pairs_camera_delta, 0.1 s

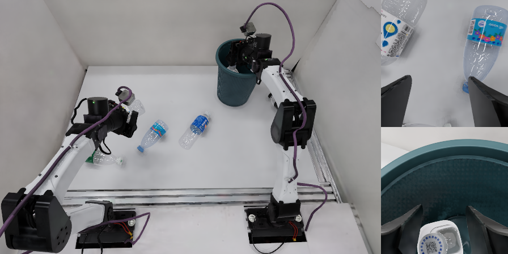R 188 -315 938, -42 -53 73, 90 -29 31, 50. L -246 -15 824, 28 -26 92, 90 40 -16, 67. Camera 854, 1 -52 -86

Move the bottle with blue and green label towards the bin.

R: position x=+17 y=-2 z=-56 rotation rx=+1.0 ry=+1.8 rz=+1.8 grip=+1 | L: position x=-20 y=-10 z=+12 rotation rx=-1.7 ry=+3.6 rz=+8.1 grip=-1
